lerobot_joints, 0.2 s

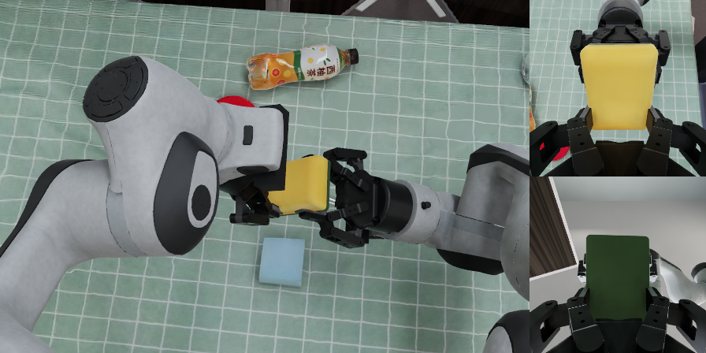R joints -3 28 0 -135 97 57 -25, 433 -10 303, -3 83 55, -100 -3 0, 55. L joints -12 -17 -5 -140 -33 127 45, 431 36 294, 2 -44 -90, -100 -4 0, 55. Camera 217 26 1088, 27 3 -96, 11 -99 0
{"right_j1.pos": -2.5, "right_j2.pos": 27.9, "right_j3.pos": 0.1, "right_j4.pos": -135.2, "right_j5.pos": 97.0, "right_j6.pos": 56.8, "right_j7.pos": -24.5, "right_grip.pos": 65, "left_j1.pos": -12.2, "left_j2.pos": -16.8, "left_j3.pos": -4.8, "left_j4.pos": -139.6, "left_j5.pos": -33.0, "left_j6.pos": 127.1, "left_j7.pos": 45.1, "left_grip.pos": 65}

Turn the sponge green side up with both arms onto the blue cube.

{"right_j1.pos": -2.2, "right_j2.pos": 25.0, "right_j3.pos": -1.0, "right_j4.pos": -136.3, "right_j5.pos": 96.0, "right_j6.pos": 60.0, "right_j7.pos": -23.1, "right_grip.pos": 18, "left_j1.pos": -13.0, "left_j2.pos": -16.0, "left_j3.pos": -3.2, "left_j4.pos": -140.3, "left_j5.pos": -38.3, "left_j6.pos": 127.5, "left_j7.pos": 50.1, "left_grip.pos": 19}
